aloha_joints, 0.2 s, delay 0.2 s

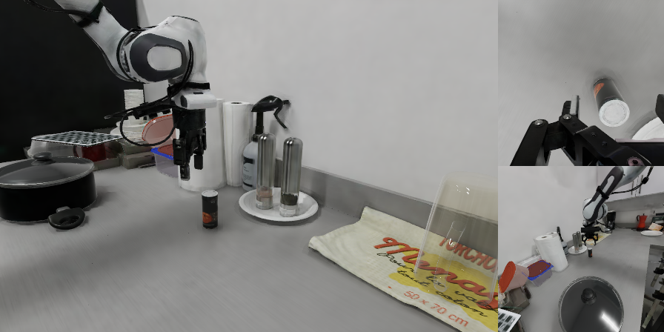R joints 9 37 -10 -99 8 137 55, 679 4 143, 2 2 -100, 85 52 3, 76. Camera 268 -605 399, 67 68 -31, 71 -70 2
[0.153, 0.653, -0.172, -1.721, 0.132, 2.394, 0.955, 0.87]

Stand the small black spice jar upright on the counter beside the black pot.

[0.126, 0.759, -0.178, -1.580, 0.128, 2.334, 0.938, 0.87]
